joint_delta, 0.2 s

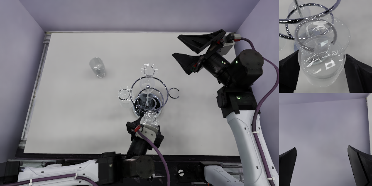R joints 1 77 70 7 -39 90, 393 -158 399, 76 65 -2, -2 0 -100, 86. L joints -84 86 57 4 -58 -23, 185 -65 206, 90 -38 -23, -39 -92 1, 68. Camera 71 -37 850, 35 2 -94, 2 -100 -1

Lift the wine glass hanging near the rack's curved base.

R500500500500500500499 L498493499511498499482
